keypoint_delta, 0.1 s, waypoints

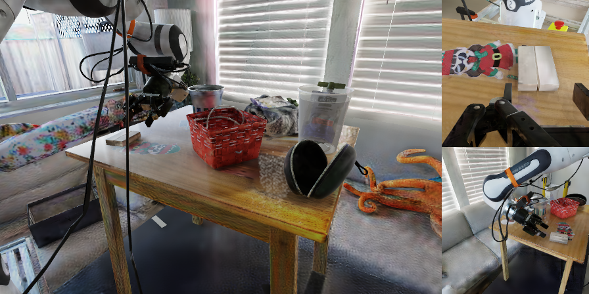R -239 216 693, -28 48 -83, -95 1 32, 70. Camera 248, -1 39 92, 100 2 0

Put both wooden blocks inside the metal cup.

R495505482505504502496503504
